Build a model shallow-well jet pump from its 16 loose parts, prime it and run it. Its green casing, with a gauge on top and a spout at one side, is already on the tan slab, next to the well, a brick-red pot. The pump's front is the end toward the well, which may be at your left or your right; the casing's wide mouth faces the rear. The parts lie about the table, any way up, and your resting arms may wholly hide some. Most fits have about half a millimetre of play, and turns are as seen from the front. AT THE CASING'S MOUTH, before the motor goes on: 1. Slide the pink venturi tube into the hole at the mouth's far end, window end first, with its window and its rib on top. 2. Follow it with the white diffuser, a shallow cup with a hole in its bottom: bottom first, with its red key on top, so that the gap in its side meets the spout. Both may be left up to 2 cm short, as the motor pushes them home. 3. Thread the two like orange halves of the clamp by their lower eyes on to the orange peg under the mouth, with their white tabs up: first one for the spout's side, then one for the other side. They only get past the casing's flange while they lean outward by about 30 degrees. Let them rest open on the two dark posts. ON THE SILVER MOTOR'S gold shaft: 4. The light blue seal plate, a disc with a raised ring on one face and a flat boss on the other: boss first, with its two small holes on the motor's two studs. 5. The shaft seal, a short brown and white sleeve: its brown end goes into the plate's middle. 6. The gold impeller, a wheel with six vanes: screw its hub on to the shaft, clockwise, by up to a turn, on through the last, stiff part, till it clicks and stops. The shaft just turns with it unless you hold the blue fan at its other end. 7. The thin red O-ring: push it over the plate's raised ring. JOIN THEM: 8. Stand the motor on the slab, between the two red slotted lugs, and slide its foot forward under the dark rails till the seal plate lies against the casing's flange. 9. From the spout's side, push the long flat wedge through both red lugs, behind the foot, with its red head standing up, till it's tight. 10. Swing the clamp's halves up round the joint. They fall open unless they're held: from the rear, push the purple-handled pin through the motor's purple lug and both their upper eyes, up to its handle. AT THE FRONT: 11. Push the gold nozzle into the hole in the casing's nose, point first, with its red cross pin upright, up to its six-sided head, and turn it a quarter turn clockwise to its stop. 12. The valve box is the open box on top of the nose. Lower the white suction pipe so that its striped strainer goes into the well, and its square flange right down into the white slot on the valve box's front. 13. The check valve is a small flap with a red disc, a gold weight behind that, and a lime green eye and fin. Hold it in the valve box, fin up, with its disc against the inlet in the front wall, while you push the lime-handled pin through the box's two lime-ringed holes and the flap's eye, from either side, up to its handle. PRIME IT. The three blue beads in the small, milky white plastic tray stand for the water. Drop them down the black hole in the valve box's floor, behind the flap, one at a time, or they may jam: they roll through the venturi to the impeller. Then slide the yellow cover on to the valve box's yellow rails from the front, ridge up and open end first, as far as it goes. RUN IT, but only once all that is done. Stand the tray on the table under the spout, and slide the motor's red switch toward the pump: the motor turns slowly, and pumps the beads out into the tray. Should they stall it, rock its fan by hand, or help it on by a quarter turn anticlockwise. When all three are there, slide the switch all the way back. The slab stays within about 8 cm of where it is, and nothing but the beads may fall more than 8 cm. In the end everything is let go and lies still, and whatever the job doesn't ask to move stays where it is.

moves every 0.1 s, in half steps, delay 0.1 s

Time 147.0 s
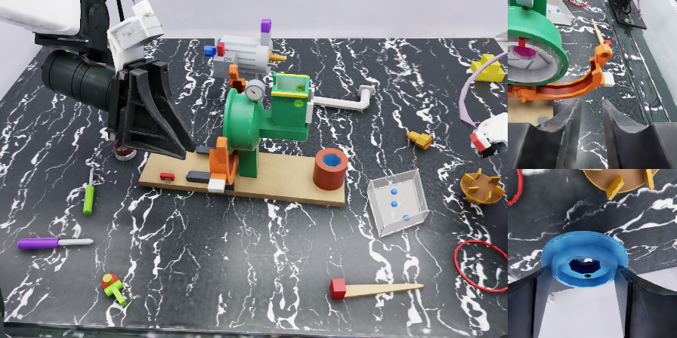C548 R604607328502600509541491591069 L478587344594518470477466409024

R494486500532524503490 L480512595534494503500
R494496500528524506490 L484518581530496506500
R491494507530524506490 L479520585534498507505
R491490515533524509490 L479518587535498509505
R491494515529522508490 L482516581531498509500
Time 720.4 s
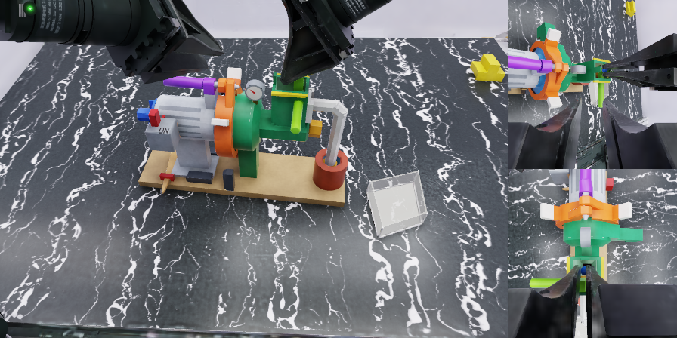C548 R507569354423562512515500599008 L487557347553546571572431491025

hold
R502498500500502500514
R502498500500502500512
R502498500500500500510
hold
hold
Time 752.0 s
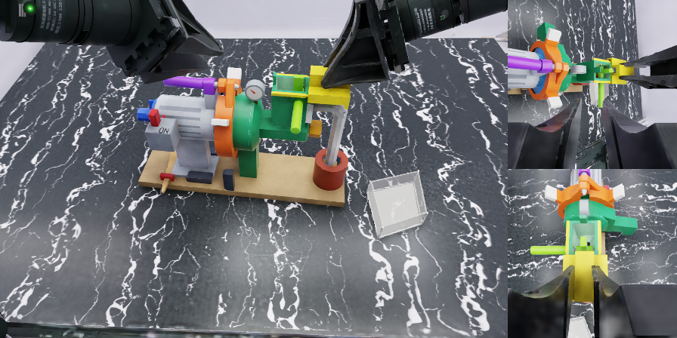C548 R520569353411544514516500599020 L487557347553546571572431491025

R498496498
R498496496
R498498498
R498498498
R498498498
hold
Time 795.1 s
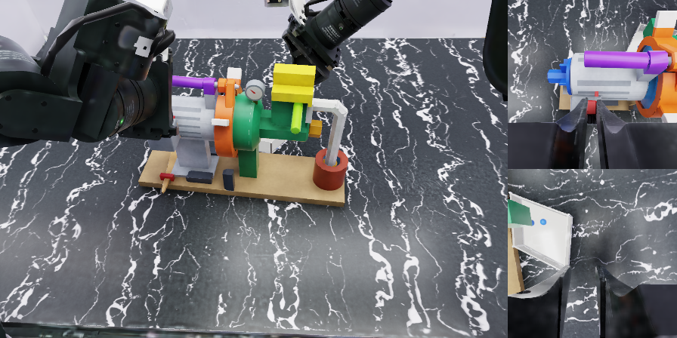C548 R515601393433573515525502597029 L470583352508550586599502489010

L514498497498504496490
L514498497498506496490
L514498497498506496490
L514498497498506496490
L514498499
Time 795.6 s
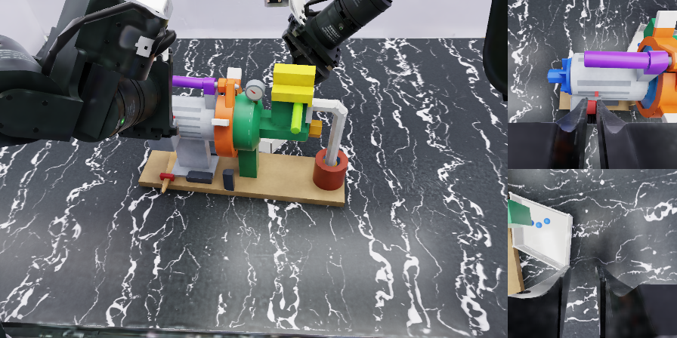C548 R515601393433573515525502597029 L470583352508550586599502489010

L512498499
L512498499
L512498499
L512498499
L512498499
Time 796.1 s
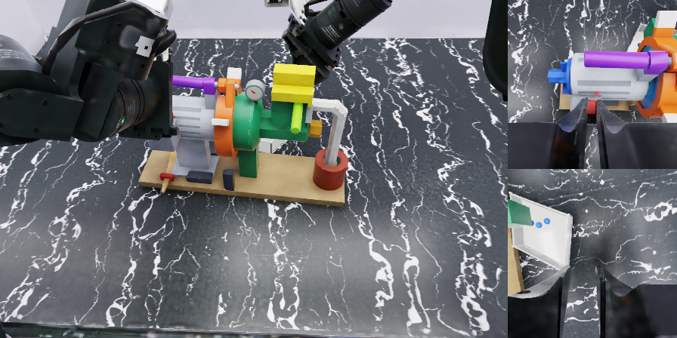C548 R515601393433573515525502597029 L470583352508550586599502489010

L512498499
L512498499
L512498499
L512498499
L512498499
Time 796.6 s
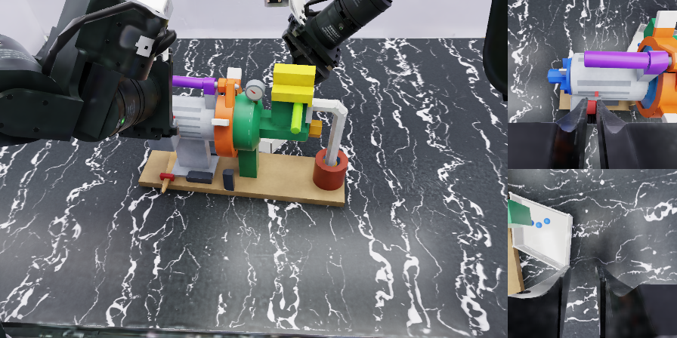C548 R515601393433573515525502597029 L470583352508550586599502489010

L512498499
L512498499
L512498499
L512498499
L512498499
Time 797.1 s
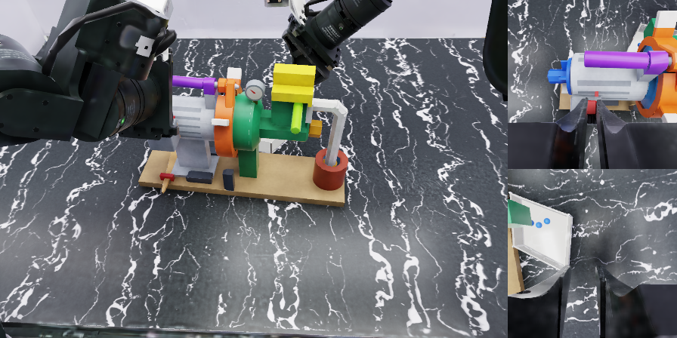C548 R515601393433573515525502597029 L470583352508550586599502489010

L512498499
L512498499
L512498499
L512498499
L512498499
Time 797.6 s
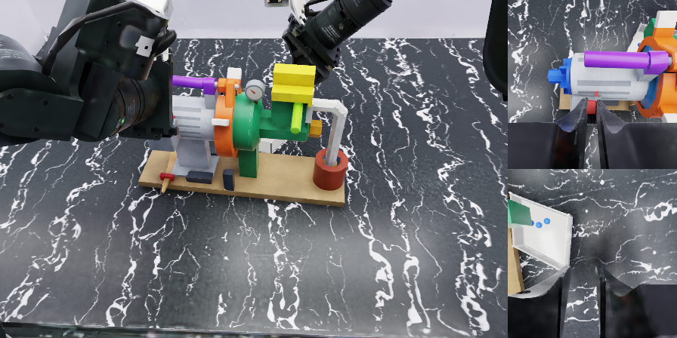C548 R515601393433573515525502597029 L470583352508550586599502490010

L512498499
L512498499
L512498499
L512498499
L512498499
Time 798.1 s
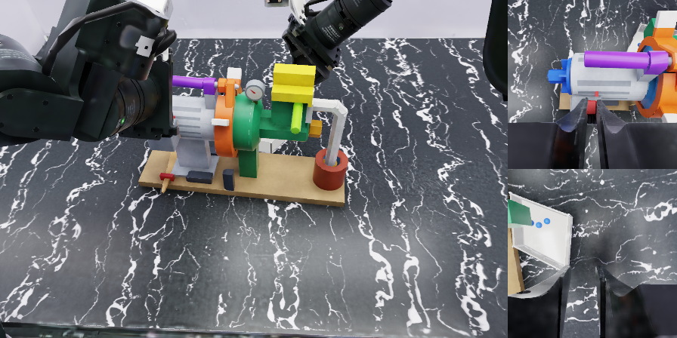C548 R515601393433573515525502597029 L470583352508550586599502490010

L512498499
L512498499
L512498499
L512498499
L512498499
L512498499
L512498499
L512498499
L512498499
L512498499
L512498499
L512498499
L512498499
L512498499
L512498499
L512498499
L512498499
L512498499
L512498499
L512498499
L512498499
L512498499
L512498499
L512498499
L512498499
L512498499
L512498499
L512498499
L512498499
L512498499
L512498499
L512498499
L512498499
L512498499
L512498499
L512498499
L512498499
L512498499
L512498499
L512498499
L512498499
L512498499
L512498499
L512498499
L512498499
L512498499
L512498499
L512498499
L512498499
L512498499
L512498499
L512498499
L512498499
L512498499
L512498499
L512498499
L512498499
L512498499
L512498499
L512498499
L512498499
L512498499
L512498499
L512498499
L512498499
L512498499
L512498499
L512498499
L512498499
L512498499
L512498499
L512498499
L512498499
L512498499
L512498499
L512498499
L512498499
L512498499
L504498500
L496498504500504498490
L490498503
L484498505
L486498503
L482498503
L476498502
L476498502
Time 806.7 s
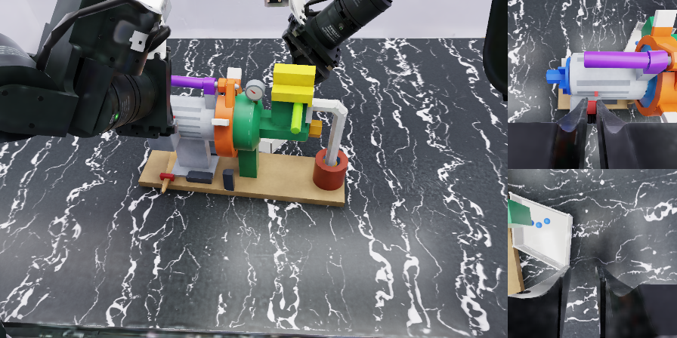C548 R515601393433573515525502597029 L470583352511552585599500487010

L470498504
L468498503
L468498503
L474498502
L480498502
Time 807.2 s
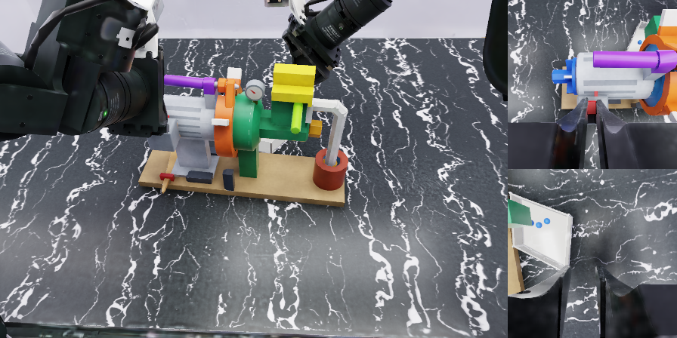C548 R515601393433573515525502597029 L467583352512552584599499486010

L482498503
L482498503
L480498502
L484498501
L488498501
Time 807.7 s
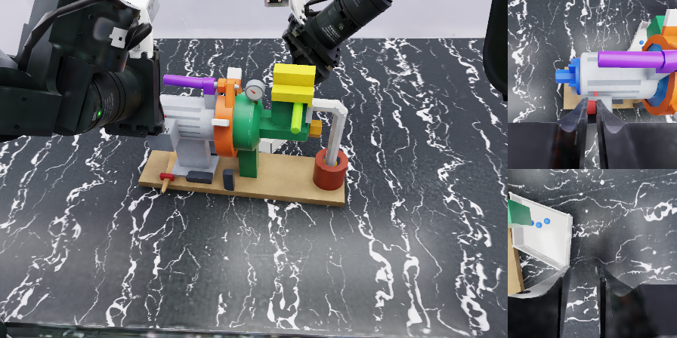C548 R515601393433573515525502597029 L466583352513551585599499486010

L492498501
L492498501
L492498501
L492498501
L492500501
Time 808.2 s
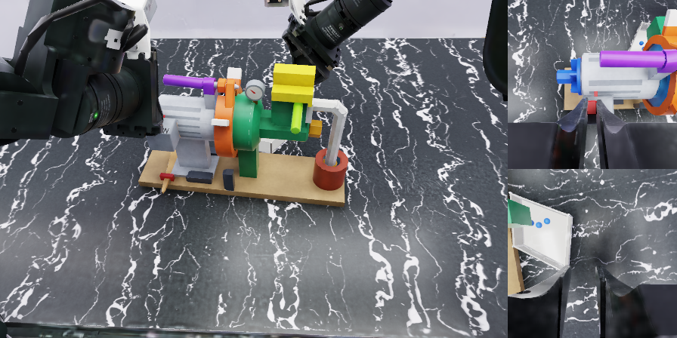C548 R515601393433573515525502597029 L466583352513551585599499486010

L492498501
L492498501
L492498501
L492498499
L494498500
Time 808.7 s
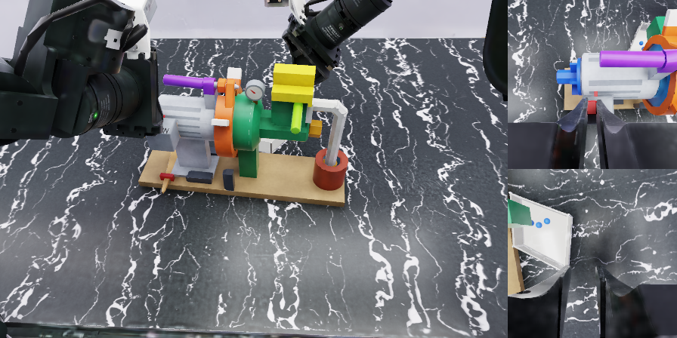C548 R515601393433573515525502597029 L466583352513551585599499485010

R506492504 L494500500
R513484507 L494500500
R521476512 L494500500
R525466516 L494500500
R525464516 L494500500500496502525
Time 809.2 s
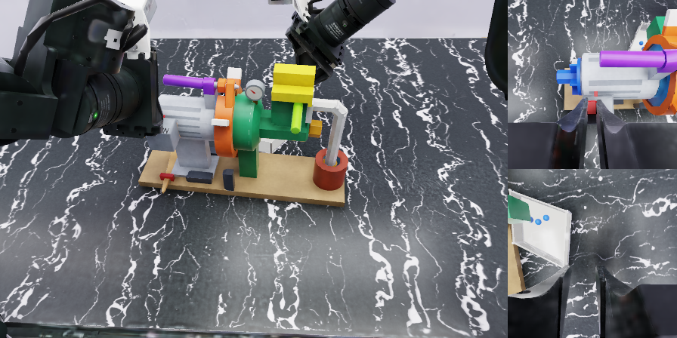C548 R517600394434573516526502597029 L466583352513551585599499485010

R521472512 L494498500500496502525
R514492503496496500500 L494488479500498502522
R504506498494496500500 L508482454
R498520496492496499500 L512488455496504498500
R496522496494496500500 L508482450494502496500
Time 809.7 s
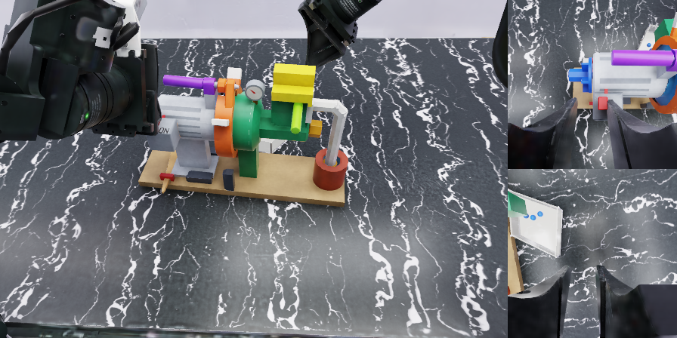C548 R521592397433572519527500596029 L463580350510549587599502488034

R496520500494496500500 L509486457492500495500
R496520500496496500500 L514486455492502493500
R496518500 L521484468495504492500
R498512498 L520482472495502490500
R498504498 L520482475495502490500
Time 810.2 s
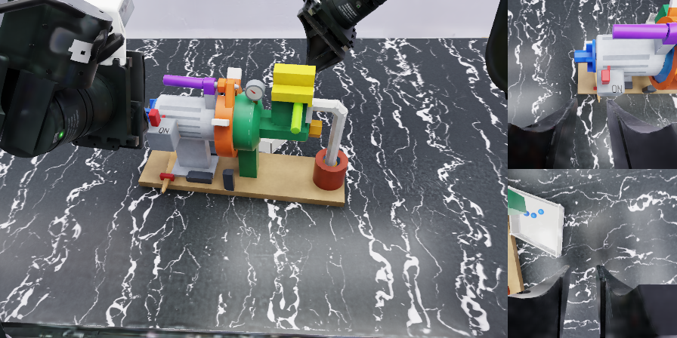C548 R521595396434573516525502597029 L461577343508549587599505488034

L522482476495502490500
R498496502 L522482476495504488500
R498496502 L522482478495502488500
L524484478495504490500
L524484476495504490500
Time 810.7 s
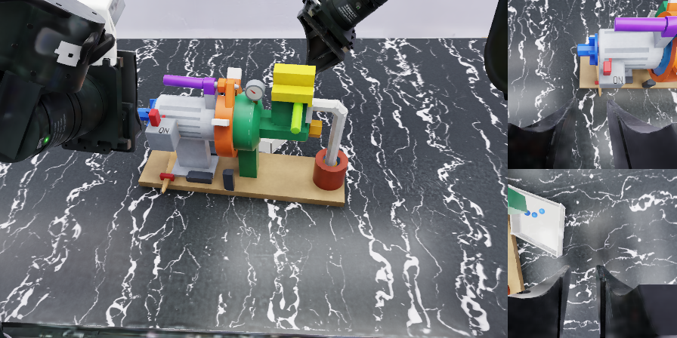C548 R521595396433573516525502597029 L460575340508550586599505488034

L524486482497504490500
L523488486497502490500
L525490492497502490500
L527492494495502490500
L527492494495504490500
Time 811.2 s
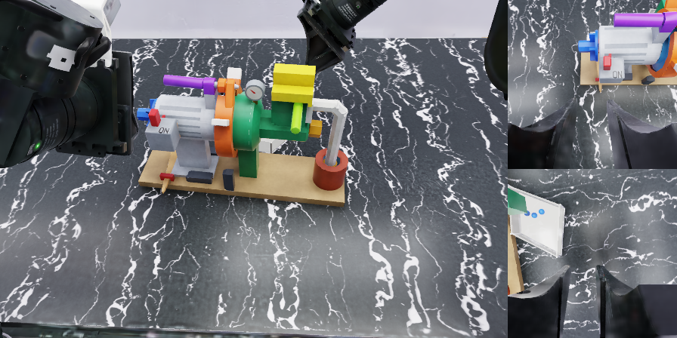C548 R521595396433573516525502597029 L460575338507549587599505489034

L529492494495504488500
L527496494495504490500
L520504496494504494500
L512506495496504498500
L506506496
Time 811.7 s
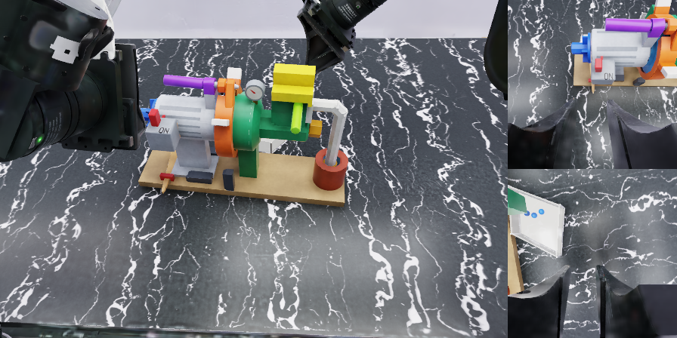C548 R521595396433573516525502597029 L462573338509550586599501489034

L504502496
hold
hold
hold
hold
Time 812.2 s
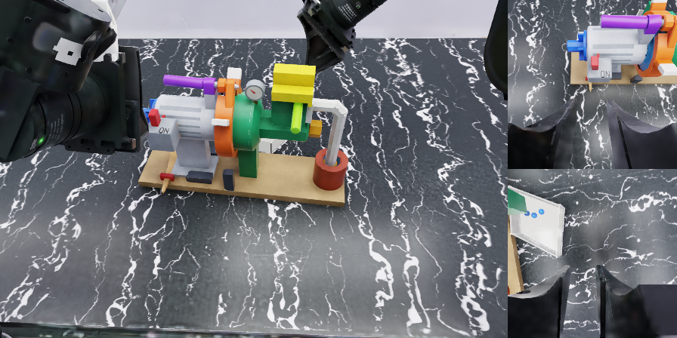C548 R521595396433573516525502597029 L463574337511551585599500487034

hold
hold
hold
hold
hold
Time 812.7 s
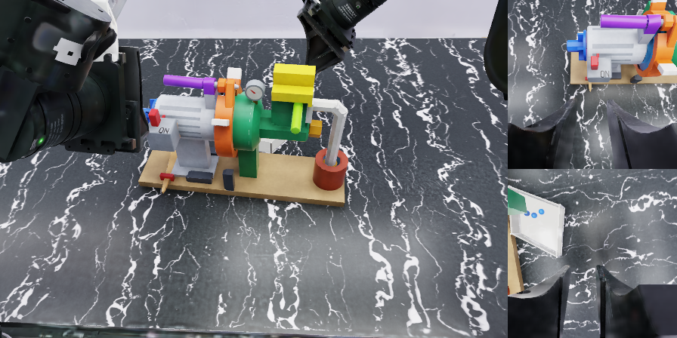C548 R521595396433573516525502597029 L463574337511551585599500487034

hold
hold
hold
hold
hold
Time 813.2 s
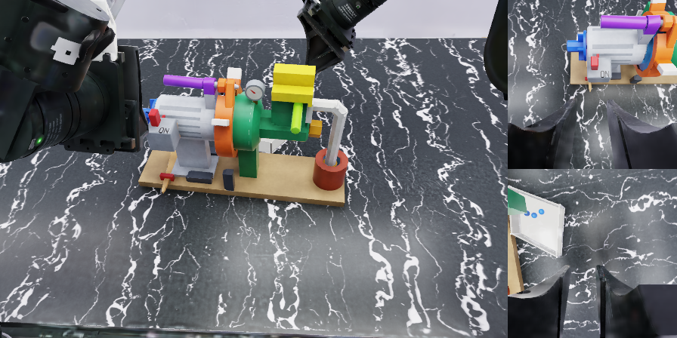C548 R521595396433573516525502597029 L463573337511551586599500487034

done
